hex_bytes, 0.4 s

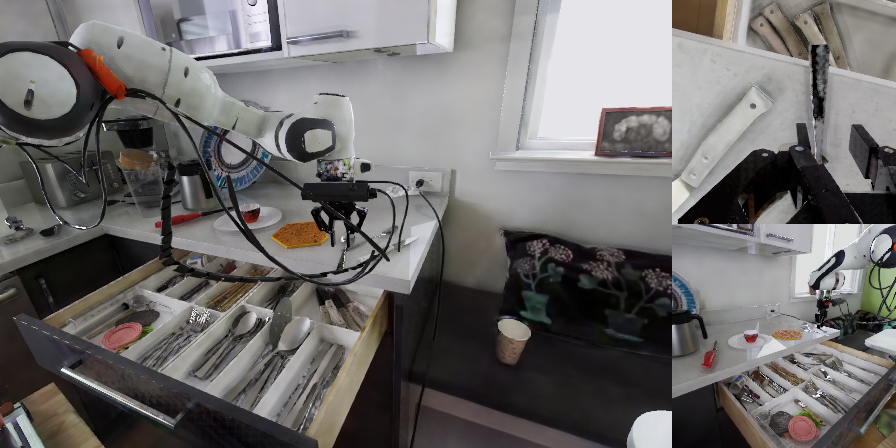R -8 361 746, 0 100 2, -98 0 21, 36. Camera 412, -2 39 92, 100 6 0

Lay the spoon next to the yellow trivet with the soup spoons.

7FF8097FB800800800964
